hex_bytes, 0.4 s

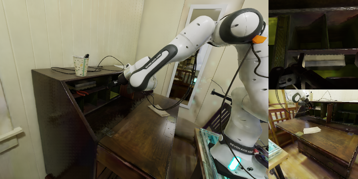R -127 254 702, -67 67 33, -47 -2 -88, 88. Camera 427, 5 32 95, 99 -16 0

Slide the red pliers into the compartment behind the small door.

734A2D84A7DA7D07CE000
